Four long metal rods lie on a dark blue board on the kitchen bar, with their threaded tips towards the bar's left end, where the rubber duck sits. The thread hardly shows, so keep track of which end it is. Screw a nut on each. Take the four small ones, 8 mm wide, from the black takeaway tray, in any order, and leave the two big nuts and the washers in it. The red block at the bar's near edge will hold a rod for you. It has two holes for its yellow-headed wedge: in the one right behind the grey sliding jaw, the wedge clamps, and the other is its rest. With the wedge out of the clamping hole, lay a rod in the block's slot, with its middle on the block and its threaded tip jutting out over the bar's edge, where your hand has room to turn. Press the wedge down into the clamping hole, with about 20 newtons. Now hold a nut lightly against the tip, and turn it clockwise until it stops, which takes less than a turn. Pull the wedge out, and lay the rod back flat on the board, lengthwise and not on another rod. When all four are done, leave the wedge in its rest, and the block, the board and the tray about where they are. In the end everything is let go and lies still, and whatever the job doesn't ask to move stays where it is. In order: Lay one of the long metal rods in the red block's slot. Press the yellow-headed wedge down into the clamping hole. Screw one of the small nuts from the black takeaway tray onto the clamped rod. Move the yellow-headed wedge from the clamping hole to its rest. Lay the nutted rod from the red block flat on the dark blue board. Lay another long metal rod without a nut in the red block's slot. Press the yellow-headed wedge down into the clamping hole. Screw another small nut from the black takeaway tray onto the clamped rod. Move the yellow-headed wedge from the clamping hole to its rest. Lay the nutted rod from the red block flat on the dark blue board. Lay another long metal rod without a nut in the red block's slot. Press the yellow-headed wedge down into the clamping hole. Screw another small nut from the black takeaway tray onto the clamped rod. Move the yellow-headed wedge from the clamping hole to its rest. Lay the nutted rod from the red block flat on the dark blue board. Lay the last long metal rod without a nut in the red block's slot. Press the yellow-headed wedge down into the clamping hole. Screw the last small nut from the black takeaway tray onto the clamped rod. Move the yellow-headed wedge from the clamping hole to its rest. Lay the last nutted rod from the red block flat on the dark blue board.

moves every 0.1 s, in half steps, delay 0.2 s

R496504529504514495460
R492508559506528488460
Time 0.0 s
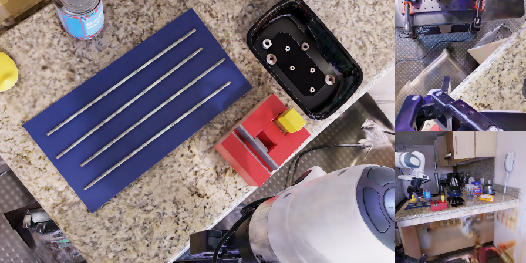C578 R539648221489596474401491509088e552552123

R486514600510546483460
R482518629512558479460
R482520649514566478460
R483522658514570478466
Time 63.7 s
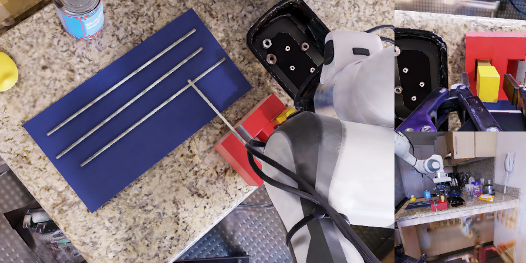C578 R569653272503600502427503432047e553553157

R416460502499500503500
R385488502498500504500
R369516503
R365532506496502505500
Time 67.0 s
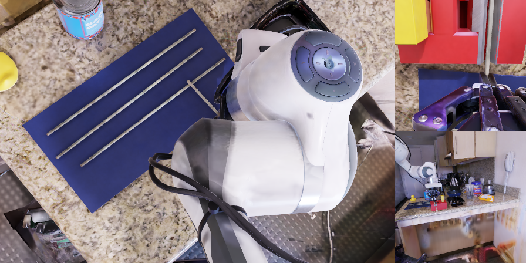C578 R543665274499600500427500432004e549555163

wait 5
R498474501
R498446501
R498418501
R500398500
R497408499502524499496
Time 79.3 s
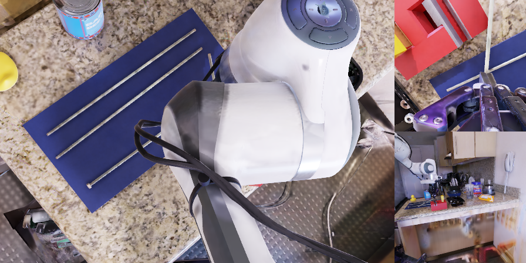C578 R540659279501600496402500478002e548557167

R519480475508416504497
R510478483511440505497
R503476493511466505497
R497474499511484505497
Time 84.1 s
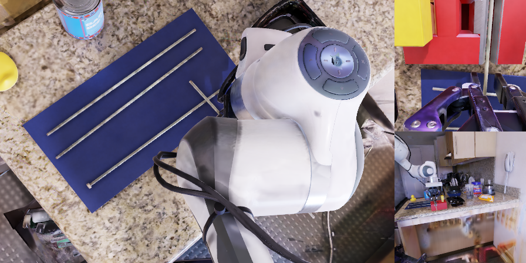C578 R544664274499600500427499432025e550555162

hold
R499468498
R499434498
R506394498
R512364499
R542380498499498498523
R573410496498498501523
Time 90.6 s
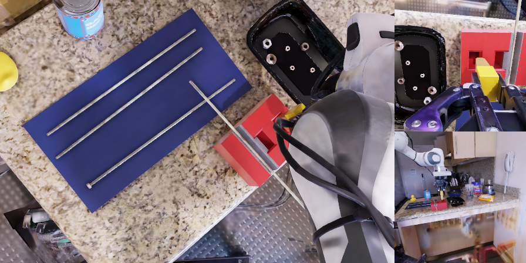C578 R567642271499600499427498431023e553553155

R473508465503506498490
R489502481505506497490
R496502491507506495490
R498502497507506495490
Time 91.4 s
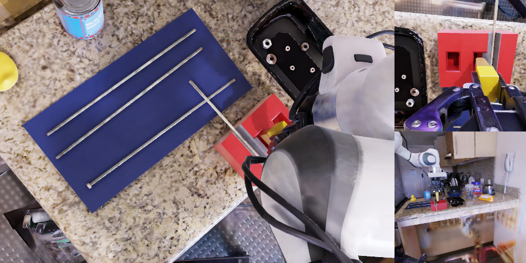C578 R561644265499600498427498431023e551552149

R506498498
R507500500
R508500502
R507500503
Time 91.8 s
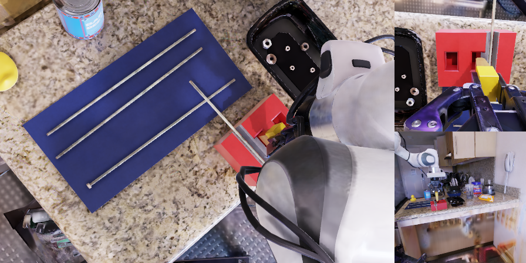C578 R560644264499600500427499432023e551551147

R504500502
hold
hold
hold
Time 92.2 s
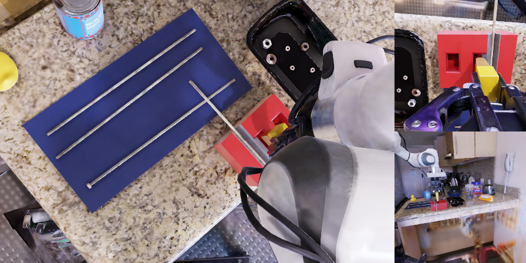C578 R561644264500600500427500432023e551551147

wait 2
R501510502
R502520499
R500534500
R500544500
R500550500
R498554501
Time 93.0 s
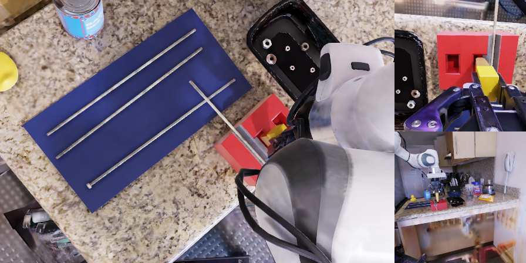C578 R561646264500600500427500432023e551551147

R498552501
R496554498
R496550498
R496550498
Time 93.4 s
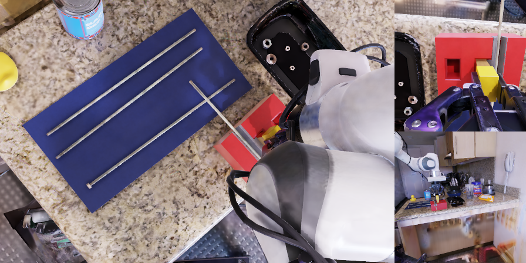C578 R562652264500600500427500432023e551552149

R495542496502500499490
R494536495504502495490
R495536493504502495490
R497538492
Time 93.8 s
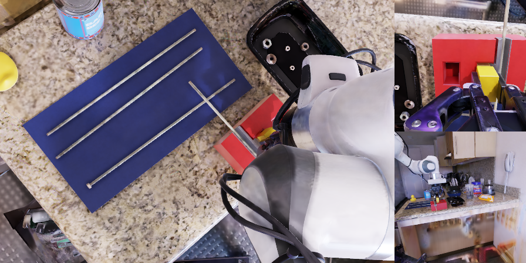C578 R561656264501600501427501432023e551552150

R501540494495500506490
R504546495486500515490
R504554495486500515490
R503562493486500515490
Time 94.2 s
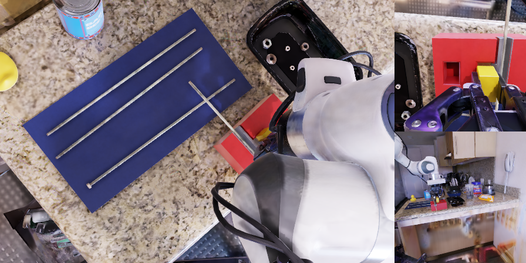C578 R561657264503600503427504432023e551552149

R502566492490500507490
R500570490494500502490
R500570490494500502490
R500570490494500502490
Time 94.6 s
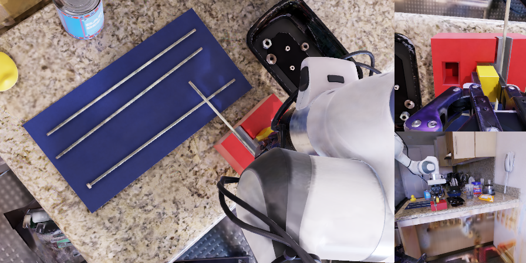C578 R561657264501600502426502432023e551552150

R500546493494500502490
R502522496494500502490
R502522496494500502490
R502522496494500502490
R502522496494500502490
R502522496494500502490
R502522496494500502490
R502522496494500502490
R502522496494500502490
R502522496494500502490
R502522496494500502490
R502522496494500502490
R502522496494500502490
R502522496494500502490
R502522496494500502490
R502514496494500502490
R502506496494500502490
R502506496494500502525
R502506496494500502525
R502506496494500502525
R501502497497500502518
R498496501498498501509
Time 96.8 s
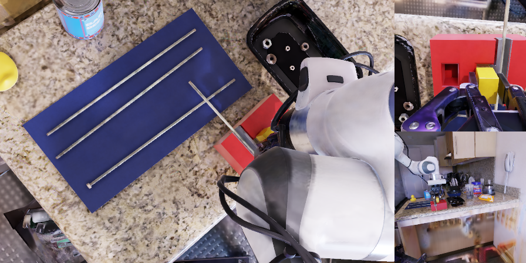C578 R561658264500600501426501432034e551552150

R497490502
R494490502
R496494501
hold
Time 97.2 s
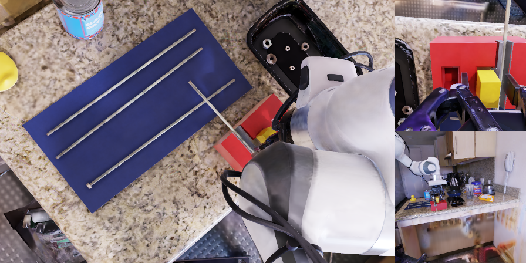C578 R562658264500600499426499433048e551552152

hold
hold
hold
hold
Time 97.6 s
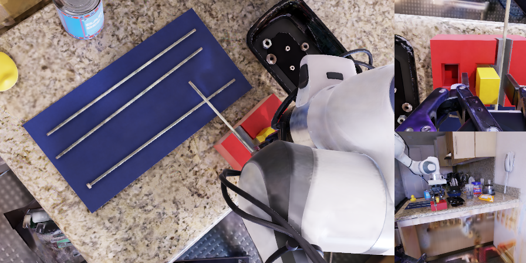C578 R561657264500600499427499432048e551552152

R499472498
R499442498
R505418511501502502474
R510406522503504501474
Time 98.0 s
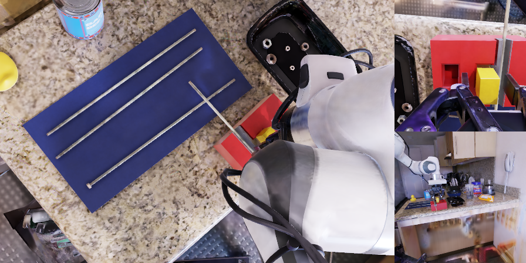C578 R561656264500600499427499432048e551552151

R531440559503506501476
R547480592500510500485
R561516620498512501494
R570540639496514501500
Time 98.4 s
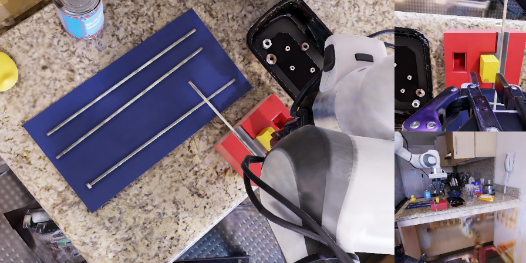C578 R563644268500600501426500433024e552552152

R570556639496514501500
R563562634496512501500
R551566613497510499500
R540568594497508499500
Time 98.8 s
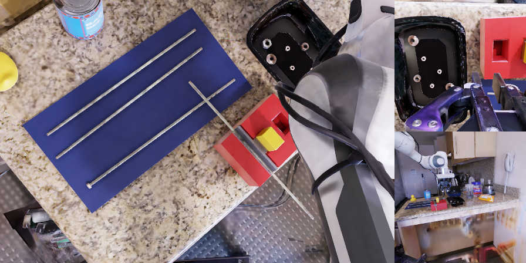C578 R573648284500600501423500437021e555557167

R531570576500506500500
R528570566
R520550550
R515528536
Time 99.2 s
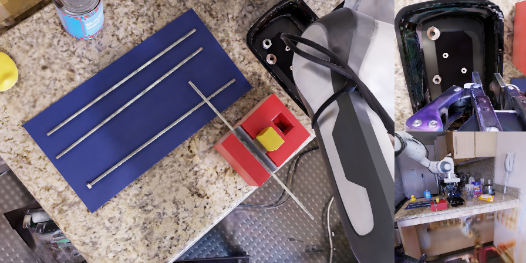C578 R578659295499600498421499438021e558564181

R508510526
R506500520
R507498517
R505502514
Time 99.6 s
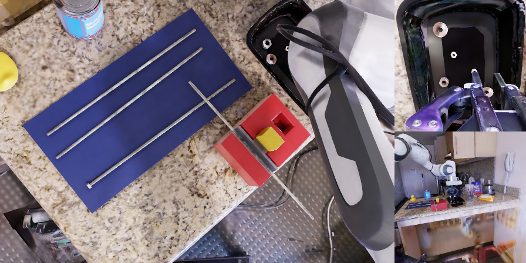C578 R580664299499600498421498439021e559567186

R505504511
R501506509
R499504506
R498502504
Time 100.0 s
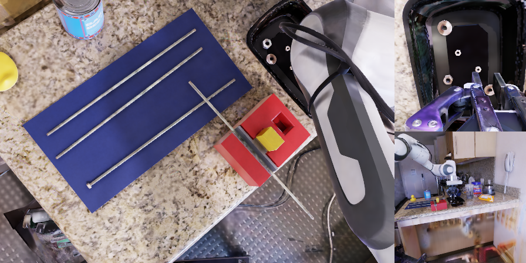C578 R581663300500600500421500439021e559567186

R497500502
hold
hold
hold
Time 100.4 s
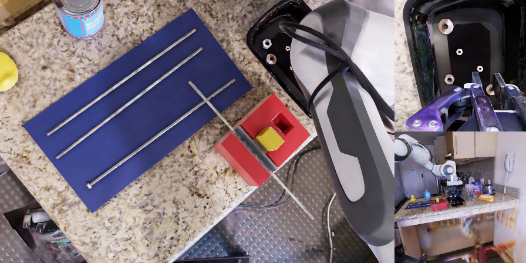C578 R581664301499600500420500440021e560568186

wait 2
R502512499499516498500
R502522499499532498500
R501532502499544498500
R501538502499548498500
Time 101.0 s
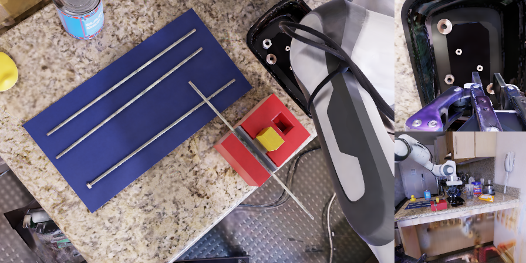C578 R580664301499600500418499443021e560568187

R502530499499536498500
R501528497499526498500
R501522494500518500500
R501520494500514500500
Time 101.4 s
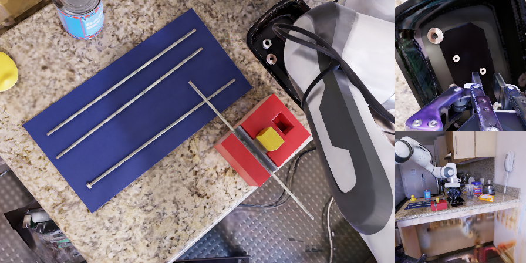C578 R580669302499600500408499462021e560569188

R500522493500514500500
R500518493500510500500
R497518492500506500500
R497520492
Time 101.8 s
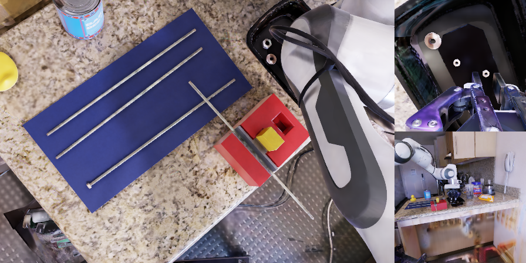C578 R581671302499600499405499469021e560570190

R497514492
R497510492
R497506492
R496504491
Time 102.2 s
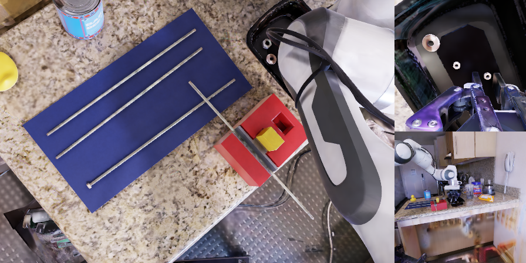C578 R581673302500600499405499470021e560571190

R496504491
R494502492
R495500493
R495498493
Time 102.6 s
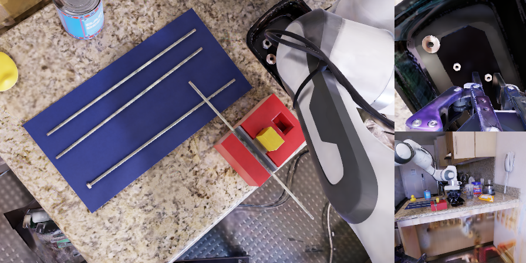C578 R581674302500600499404500471021e560571190

R497498492
R497498492
R498498494
R499498496
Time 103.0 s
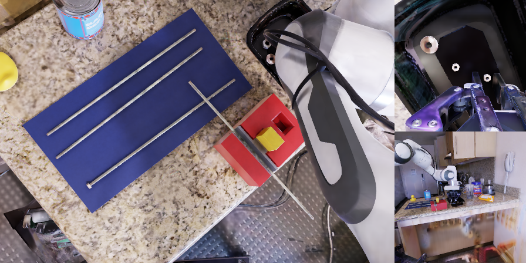C578 R581674302500600500404500471021e559571190

hold
hold
hold
hold
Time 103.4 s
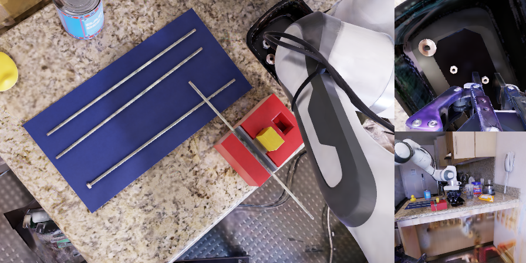C578 R580674301499600499404499471021e559570190

hold
R501498502500500500478
R501498502500500500478
R501498502500500500480
R501500502500500500489
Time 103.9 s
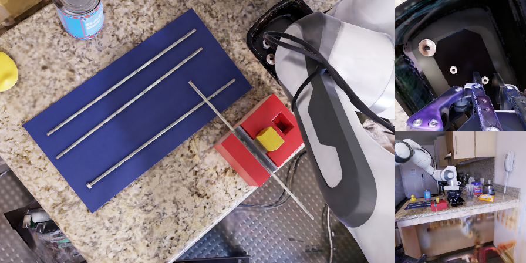C578 R580674301499600499404499471015e559570190

R501500502500500500494
R501500502500500500494
R501500502500500500494
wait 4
R501492502
R501484502
R501444502
R500406500
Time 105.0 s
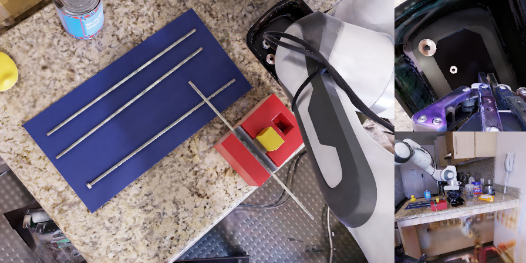C578 R580674301499600500404499471006e559570189

R501370487502502503494
R501348477506506508494
R506380435521520527494
R506428435520520525494
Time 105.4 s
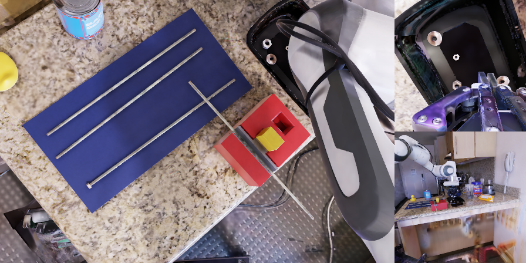C578 R581661302499600502404500472006e559567186

R514468398531528537494
R513496372538536551494
R511508347546544563494
R516510326546548570494
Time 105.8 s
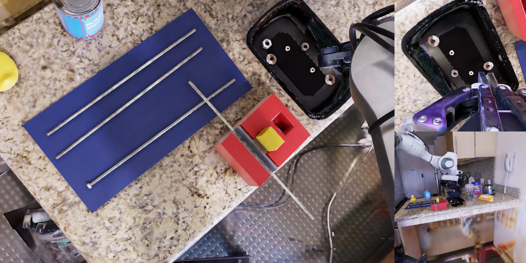C578 R582647296483597516403486482006e559559172

R513506318544548574494
R507504320542544578494
R503500328540538582494
R495496335537530589494
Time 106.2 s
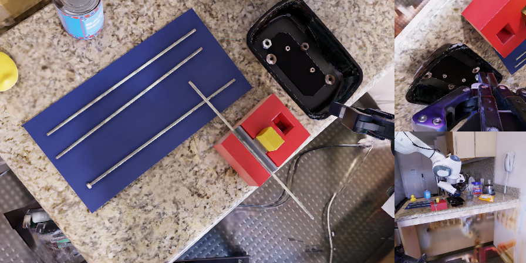C578 R586648274456577545413451498006e558552151

R497490344537526591494
R502490352534520591494
R507492359533516589494
R512506380525510571494
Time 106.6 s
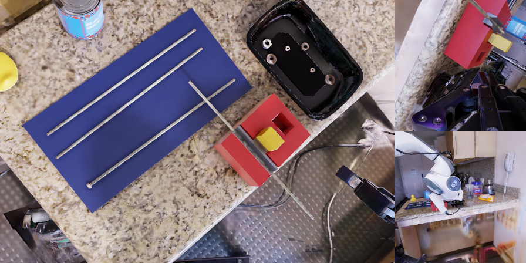C578 R588649249437541566443418498006e560551139

R518524400518504554494
R520538416509500538494
R517544423505496528494
R510536444501494519494
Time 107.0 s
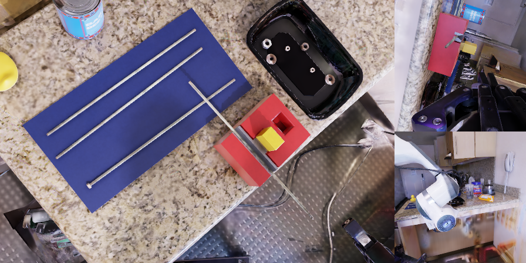C578 R590648229434507575475404488006e566552141

R507524464498492511494
R504514481496490505494
R499506488497488502494
R496502488497488502494
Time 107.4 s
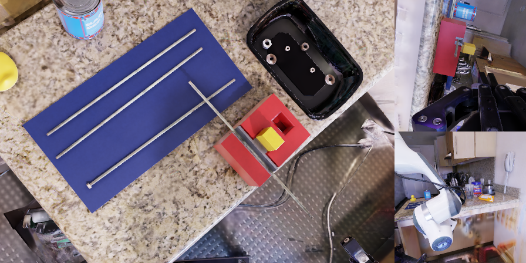C578 R592653223436500577483403485006e573555149

R496502488497490502494
R498504490497492502494
R500504493498496504494
R502502496
